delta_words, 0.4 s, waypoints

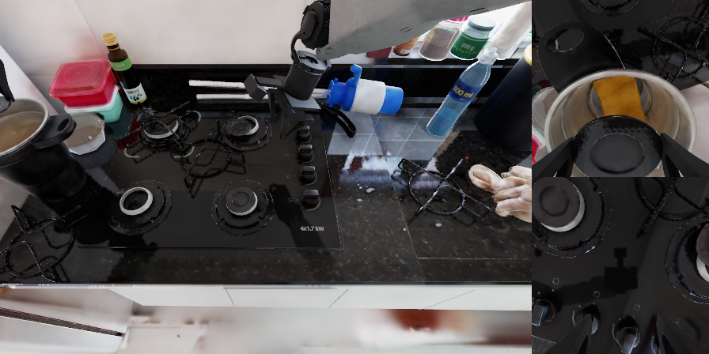R 31 402 426, -32 94 -11, -32 0 95, 51. L -471 292 359, 6 100 -4, -37 -1 -93, 65. Base. Head 0 54. Camera 542, 0 81 59, 100 0 0

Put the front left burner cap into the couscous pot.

R left 56 down 1 away 10 ccw 3 open 1 L left 34 down 18 away 11 tipright 1 close 41 B500500500
